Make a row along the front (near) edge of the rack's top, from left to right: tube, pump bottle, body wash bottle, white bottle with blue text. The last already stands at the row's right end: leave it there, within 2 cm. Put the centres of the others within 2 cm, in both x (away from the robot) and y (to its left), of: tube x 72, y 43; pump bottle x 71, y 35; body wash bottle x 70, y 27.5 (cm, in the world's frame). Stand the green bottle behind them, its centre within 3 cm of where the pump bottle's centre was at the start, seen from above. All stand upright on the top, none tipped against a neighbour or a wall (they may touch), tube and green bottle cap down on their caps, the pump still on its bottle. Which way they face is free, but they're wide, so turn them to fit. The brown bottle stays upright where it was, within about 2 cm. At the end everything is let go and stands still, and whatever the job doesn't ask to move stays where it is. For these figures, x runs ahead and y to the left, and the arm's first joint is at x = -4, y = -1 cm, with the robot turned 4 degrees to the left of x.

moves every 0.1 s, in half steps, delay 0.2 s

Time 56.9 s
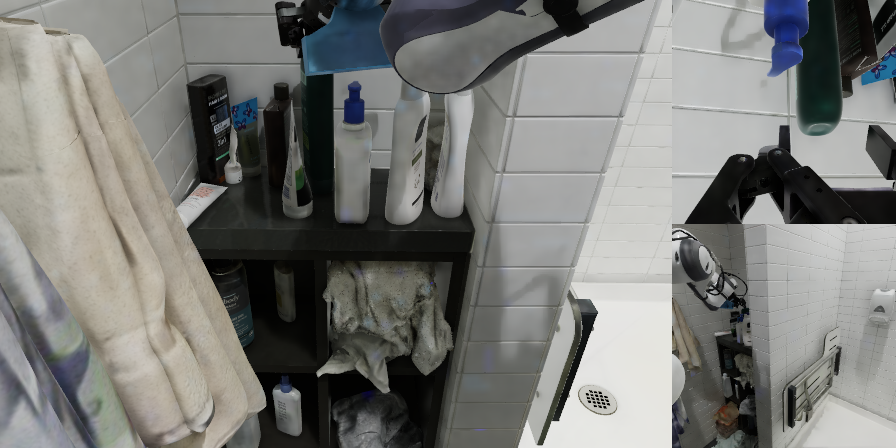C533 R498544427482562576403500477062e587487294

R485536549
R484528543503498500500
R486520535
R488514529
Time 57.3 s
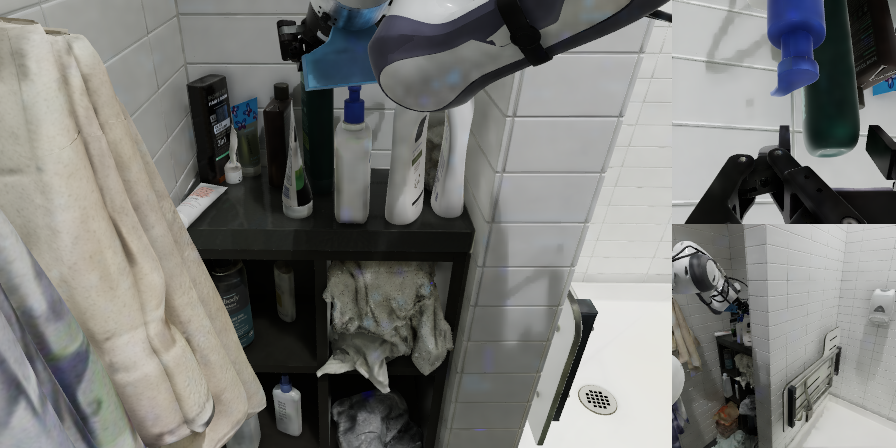C533 R497551433482563576403500477062e586494299

R490506520
R491500511
R494498505
R496498502
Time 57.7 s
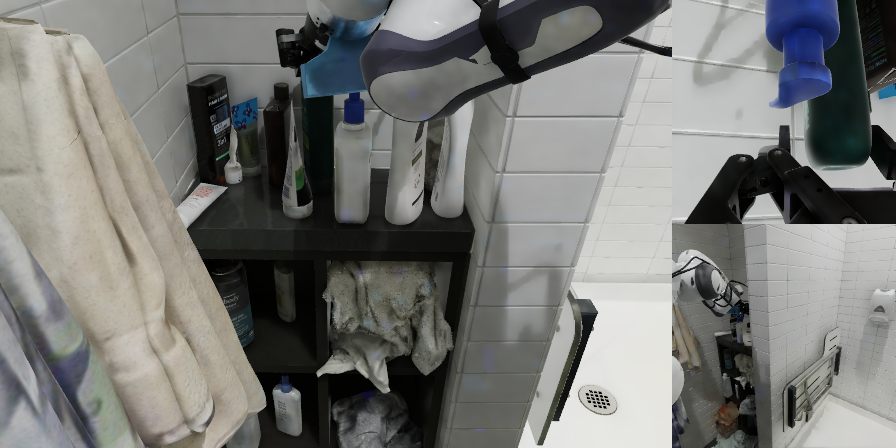C533 R496553437481562576403500476062e585500302

hold
hold
R500502497498502499460
R500502497498502499460
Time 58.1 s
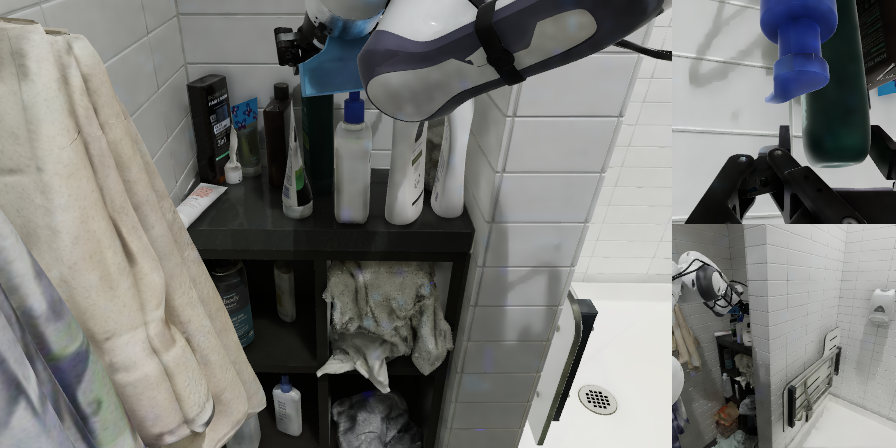C533 R495553438481561577403500476062e584501302

R501502498498502499460
R503500500500502497460
R503500500500502497460
R503500500501502498460
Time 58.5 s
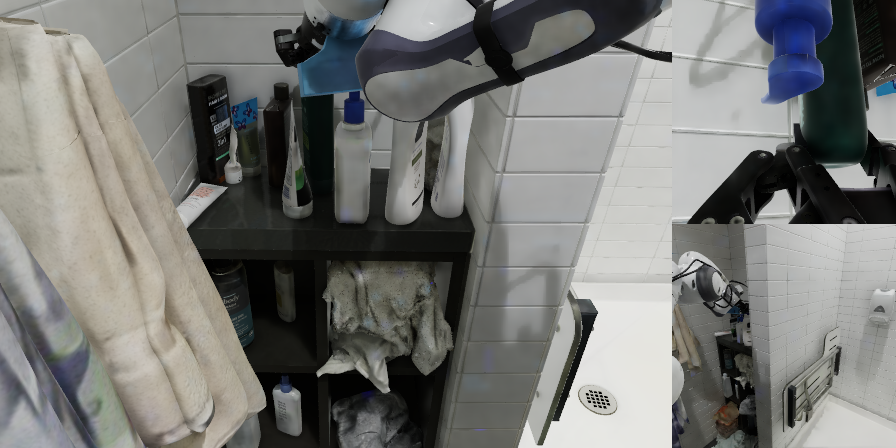C533 R495553438481562576403500476041e584501302

R503500500500500500460
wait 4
R501484498
R501468498
R501468498
R501470498
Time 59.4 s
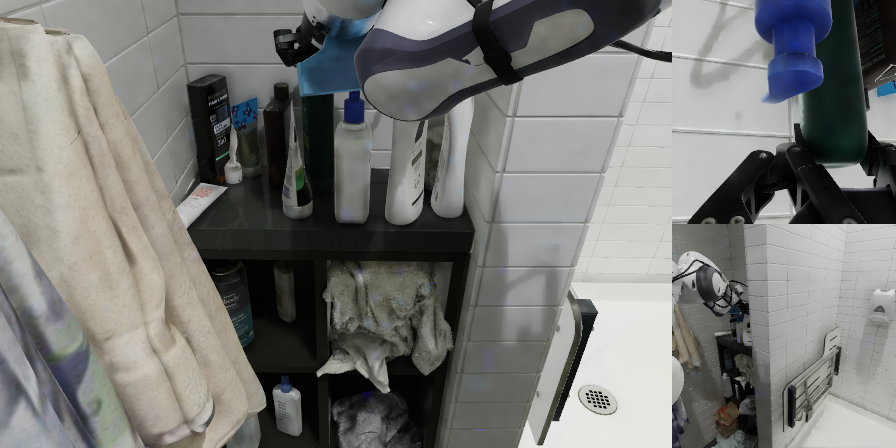C533 R495553438481562576403500476041e584501302

R500472497
R500476497
R498476496
R498476496
